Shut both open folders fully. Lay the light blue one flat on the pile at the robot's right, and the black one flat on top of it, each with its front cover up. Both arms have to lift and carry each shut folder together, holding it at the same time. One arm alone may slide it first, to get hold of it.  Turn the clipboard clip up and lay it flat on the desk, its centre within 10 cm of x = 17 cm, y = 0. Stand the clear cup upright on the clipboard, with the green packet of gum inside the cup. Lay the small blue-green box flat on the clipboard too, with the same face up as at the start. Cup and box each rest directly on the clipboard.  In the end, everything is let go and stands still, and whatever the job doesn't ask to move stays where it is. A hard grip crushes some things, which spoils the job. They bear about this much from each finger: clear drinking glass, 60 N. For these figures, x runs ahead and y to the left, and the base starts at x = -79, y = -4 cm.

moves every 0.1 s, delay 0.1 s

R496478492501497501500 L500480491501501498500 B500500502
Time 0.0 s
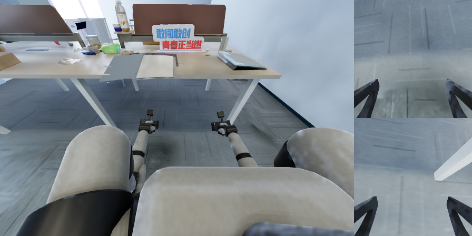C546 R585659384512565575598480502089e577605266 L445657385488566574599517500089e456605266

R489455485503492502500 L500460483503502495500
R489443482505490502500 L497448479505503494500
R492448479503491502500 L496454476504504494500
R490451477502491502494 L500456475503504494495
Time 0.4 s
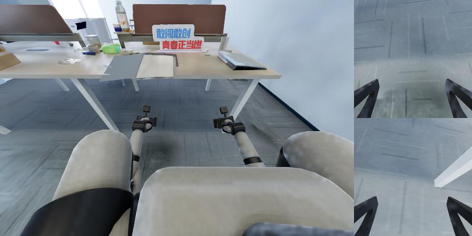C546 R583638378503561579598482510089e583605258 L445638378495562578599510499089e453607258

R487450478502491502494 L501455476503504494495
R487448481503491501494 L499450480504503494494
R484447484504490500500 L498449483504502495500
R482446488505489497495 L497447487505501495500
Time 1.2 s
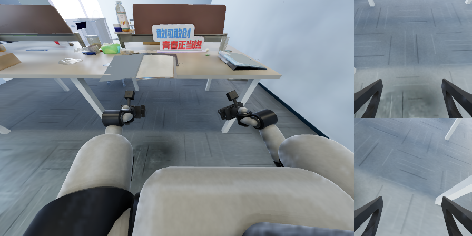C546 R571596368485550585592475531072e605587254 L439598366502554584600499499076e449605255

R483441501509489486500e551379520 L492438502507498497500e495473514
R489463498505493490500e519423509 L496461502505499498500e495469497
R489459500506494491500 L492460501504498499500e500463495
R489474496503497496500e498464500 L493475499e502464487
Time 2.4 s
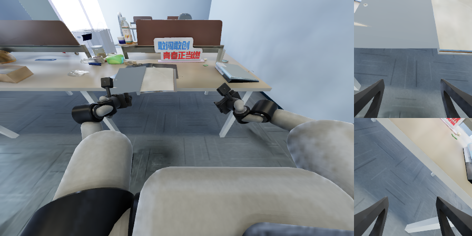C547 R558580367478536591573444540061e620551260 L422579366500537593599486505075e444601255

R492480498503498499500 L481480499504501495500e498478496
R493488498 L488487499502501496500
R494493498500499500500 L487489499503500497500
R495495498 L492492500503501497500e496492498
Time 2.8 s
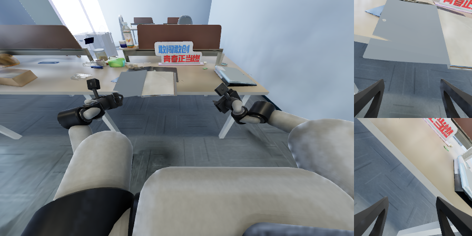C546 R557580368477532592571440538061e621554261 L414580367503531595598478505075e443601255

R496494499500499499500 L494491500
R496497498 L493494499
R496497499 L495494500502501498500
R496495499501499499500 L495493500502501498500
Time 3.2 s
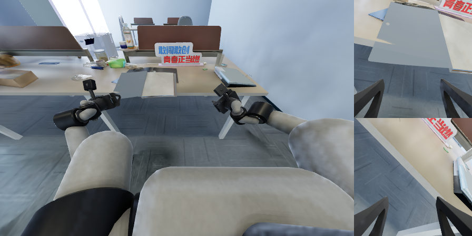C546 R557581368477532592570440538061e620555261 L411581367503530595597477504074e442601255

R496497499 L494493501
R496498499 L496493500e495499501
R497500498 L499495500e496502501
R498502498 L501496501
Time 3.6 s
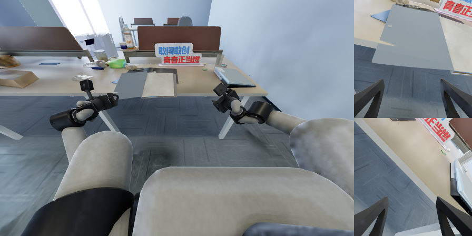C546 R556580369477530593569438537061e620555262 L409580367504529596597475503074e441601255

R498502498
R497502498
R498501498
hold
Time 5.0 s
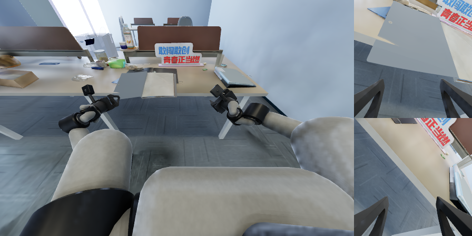C546 R553580369477528593565434536061e619558263 L407588374510522597591458500074e443601259

R493504503502500496500e493519502 L499519520504502489500
R493503504503499494500e492521502 L499518526504502488500
R493504502502499497500 L502512520503502492500
R494506501502500498495 L502504519502501497500
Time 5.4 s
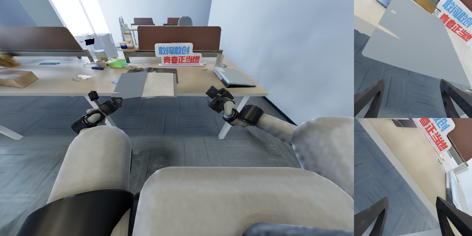C546 R549579370477525594560428534061e616563264 L406597382515517597583445497074e444599264

R492507501502500496495 L501499525
R490506502503499494500 L505489524502503505500
R491502505504499494500e491517503 L506478515504505510500
R491502505504499494500e490519502 L506471506505506515500
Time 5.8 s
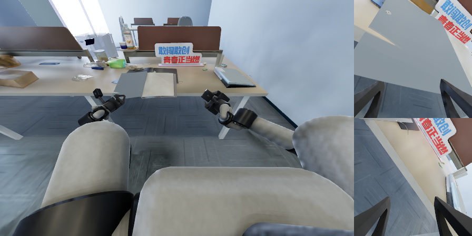C546 R545581370477523595555423532056e614567265 L407596390517515597583445493074e443596270

R489507502503499496500 L510467502505507518500
R491508502503500495500 L516467500506509518495
R491507503503500495500 L518471500506509518495
R491501505504500494500 L521476499506508518495
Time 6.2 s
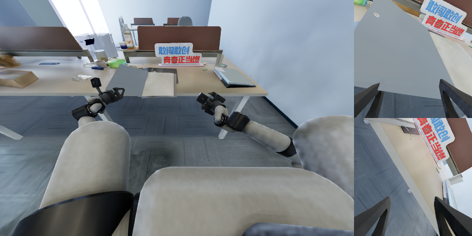C546 R541583370477520595549418529056e611572267 L410582391523512597592466482071e437593268

R491502504504499494500e491512504 L524479499506508518500
R491503504503499494495e491514502 L528482499506509517494
R490507502502499495495 L529484499506508517495
R491507503503500495500 L531487498507508517492
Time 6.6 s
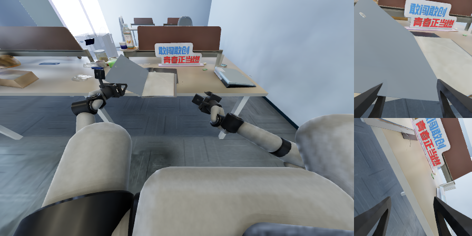C546 R537582371476516596542413525053e608574269 L418572391530510595595491470064e433592265

R490506503503500495500 L532490499508508517495
R491501504504500495500 L533495499508508517493
R491502504504499495500e491509503 L533497499508508517500
R491503504504499494500e491511502 L533498499508508517493
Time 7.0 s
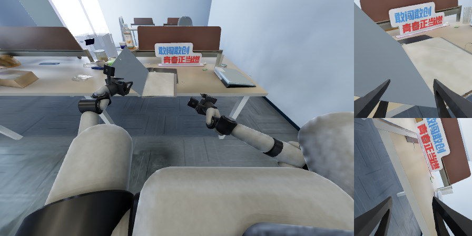C546 R532584372476514596535409522051e605576271 L430567391537507593591517462055e431591263

R490506503503499495500 L532499500508508517500
R489508502502499495500 L533501500509507517493
R489506502503499494500 L533502500509507517500
R489502503504499494495 L533505500510506516492
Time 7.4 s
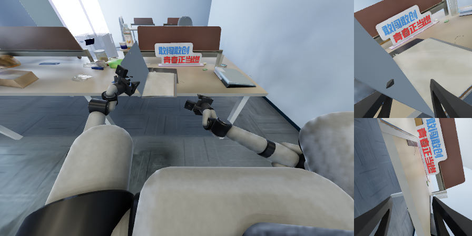C546 R528585373475511596528406518051e603578272 L442566391545506589580542457047e429590262

R490503504504500495495e491509504 L531507501510505516495
R491504504504500495500e490510502 L530509502511504516492
R489505503503499495500 L528511503511503516500
R489508502502499494500 L525514503511503516492
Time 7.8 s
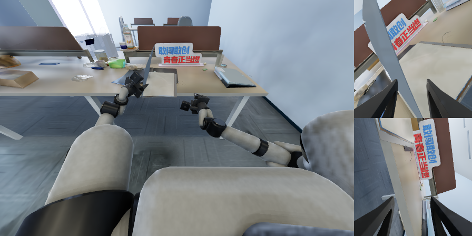C546 R524585374475506597521403512046e600579275 L455569391550504586565565459037e429589262

R489506502503499494500 L524517503511503515495
R490500504505499495500e491507504 L520519504511503515492
R490503503504499495500e491509502 L519520504512504515495
R489506502503499495500 L516522504512504515493
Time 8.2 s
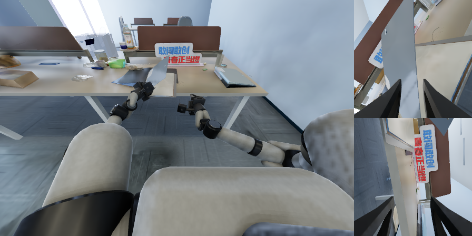C546 R520585375474503596513401507046e597580277 L464577392554504584546583467027e429589265

R489507502503499495500 L515523504512503514500
R487506502503499494495 L513522499512503513495
R488502504504499494495 L511521493511503513500
R486502504503499495500 L505513479507503509500
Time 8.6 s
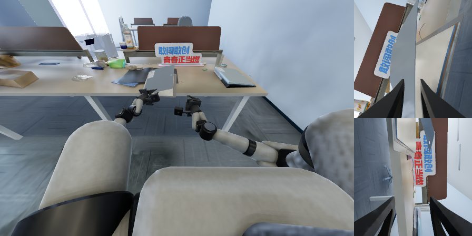C546 R515588375472501596505400502041e593582278 L469586393557502582523596482019e430589265

R486504503503500496500 L500506467503502504500
R486503502502500497500e488509503 L497505462501502503500
R477503503e480512506 L485508476504503505515
R467505504 L476510488506505507515
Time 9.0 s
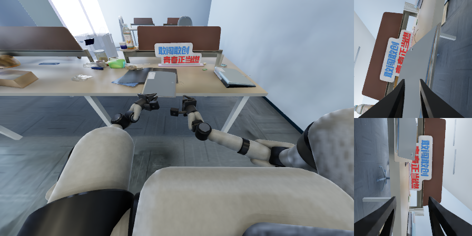C546 R509588376471499596500400499041e589583281 L468587382559501581518597485021e427589259

R464507504 L469509496506505508510
R474503502 L480502498505503506500
R482501504 L485501498505503505512
R484502504 L487503496505504504512
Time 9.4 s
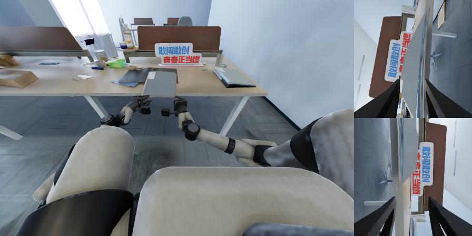C546 R498590377471500596501400500041e580586284 L458590380563501578509599492034e424585260

R482504502 L484505498503502504508
R484501501 L489502498503502503500
R489502502 L492501498503502503500
R491502502 L493502498502502503500
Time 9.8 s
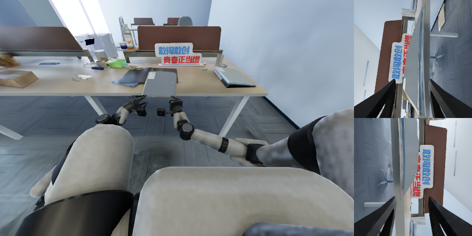C546 R492590378471500596501400500041e574587286 L453590379565500576505600496043e423583261

R492503502 L494502498502502502500
R492502501 L494502499502502502500e506506504
R493502501 L494502499502501502500e507508503
R492503501 L496502499502501501500
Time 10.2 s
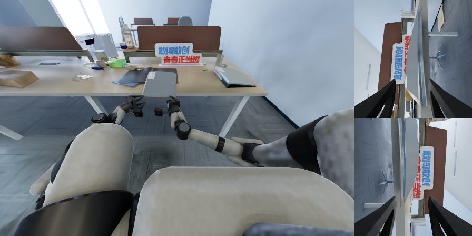C546 R489591379471500596501400500041e571587287 L449590379567500575501600499043e423583263

R496503502 L501505498
R498502501 L502504499
L503501499
R500502500 L503502499
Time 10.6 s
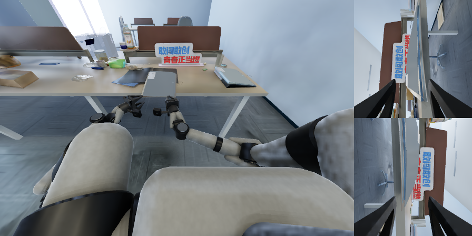C546 R487591379471500596501400500041e570587287 L448591379567501574499600499043e424583263

R500502500 L503502499e504506501
L503502499
R500502500 L502503500
L500503499
L500503500
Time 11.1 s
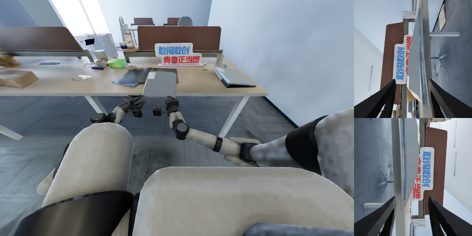C546 R487591379471500596501400500041e570587287 L449590379568499574500600501043e425584264

hold
hold
hold
hold
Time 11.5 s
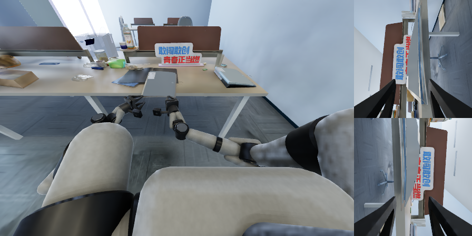C546 R487591379471500596501400500041e569587288 L449591379568500574500600500043e425584264

hold
R500504515500498500500 L499503512500498500500
R499506527500496500500 L499506522500497500500
R501504530 L501503524500497499500
R499498524502498501500 L501498521
R496498518 L499498519e513500521
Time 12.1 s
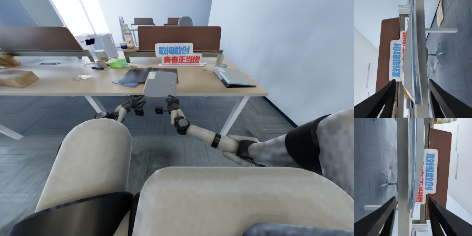C546 R487594387468501595499400501041e567587290 L448593386565502576499600498043e428584270

R498499516 L500498516501499500500e514501519
R499497512 L503498512
R499496509 L502498509
R500496509 L500499508
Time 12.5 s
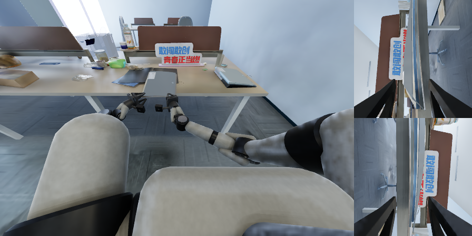C546 R486595392467501594499400501041e564586291 L448593391564501577499600499043e432583276

R501497510 L501498508
R500497509 L503499508e510499513
R499497508e494504499 L502499508e512500513
R499497508e495504499 L501499508
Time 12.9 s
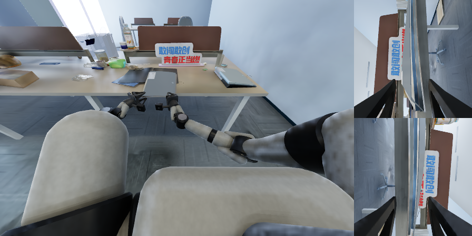C546 R486594396467501594499400500041e563585293 L448594394564502577499600498043e434582280

R500498505500499501480 L502497505501500499479
R500502501499499500480 L501496502502500499479
R500501500500499500489 L501499500501500499487
hold
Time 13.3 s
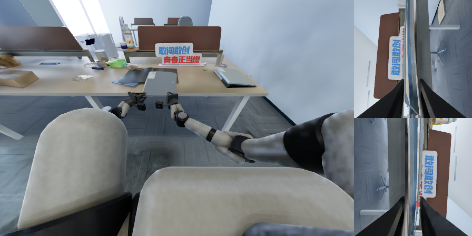C546 R486593398467500594500400500019e561585293 L448593396564501577499600499021e435581283

hold
hold
R500500500500500500481 L500499501500500500479
R501500500500500500481 L500500500500500500479
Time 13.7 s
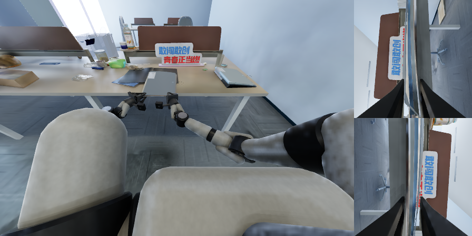C546 R486593397466500594499400500014e561585293 L448593396564500577500600500018e436581283

R501500501500500500491 L500502500500500501485
R501501501500500500492 L499503500500500501485
R500502500500500500492 L499502501500500501485
L500502500
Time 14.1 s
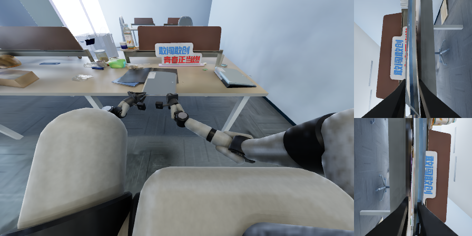C546 R486593397466500594500400499009e562585293 L448592396564499577501600501016e436581283

L499503500
L500502500
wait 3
R500483500 L500484500
R500466500502500500492 L500467500501500500490
R505457501 L506459499503500500490
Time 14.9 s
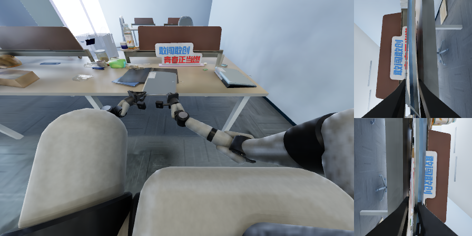C546 R486590398466500594500400500009e563585293 L449589396564500577501600500015e435582282

R509457501503499500493 L509459498503499500490
R521472502503497500493 L522472497502498500490
R532487504502496501493 L532487497501497500490
R535498503500496500493 L536495496500497500490
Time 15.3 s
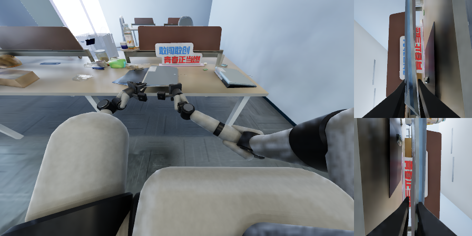C546 R492577399464498593502400499008e570581294 L454576396561499579498600503015e435586277

R537500503500496500493 L537497496500496499490
R538499504501496500493 L538497496500496500490
R539499504501496500493 L539497497500496499490
R538500503500496500493 L538497497500496499490
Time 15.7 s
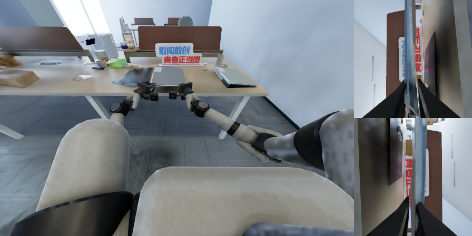C546 R505577400457499591502400500008e582579291 L468575395556501583497600501015e441594272

R538499503501496501493 L538497496500496500490e515513493
R537499503501496501493 L537496496501496500490e514511494
R536498504501496501493 L537496497500497500490
R536498504500496501493 L537496497500497500490
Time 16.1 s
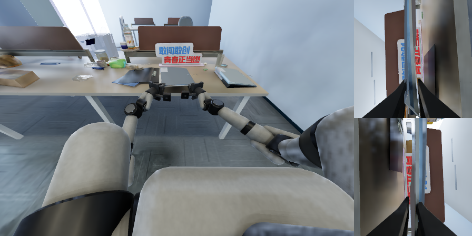C546 R520578401452499588504400502008e591576287 L483575394551502586495600500015e448599270

R537498504501496501493 L538496497500496500490
R537498504501496500493 L538495496500496499490
R536499504501496500493 L538497497500496499490
R533497504501496501493e508497496 L534495497500497499490
